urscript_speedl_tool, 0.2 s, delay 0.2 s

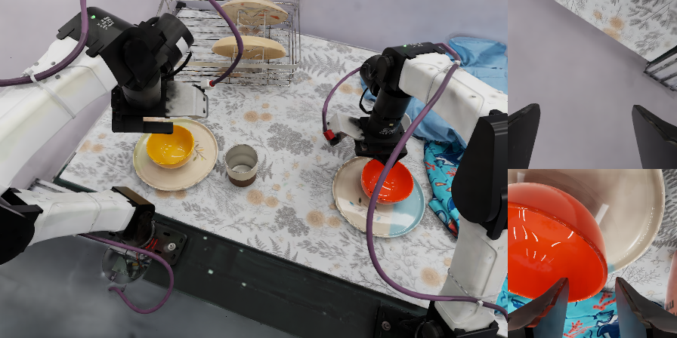R 294 619 379, 1 99 -15, -2 15 99, 34. L -239 480 406, -26 87 41, 3 43 -90, 69. Camera 697, 0 87 49, 100 0 0

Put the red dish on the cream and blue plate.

speedl(in_tool([0.000, -0.004, -0.085, -0.18, 0.03, -0.01]), a=5) # right
rq_move(60) # right
speedl(in_tool([0.000, 0.000, 0.000, 0.00, 0.00, 0.00]), a=5) # left
rq_move(60) # left
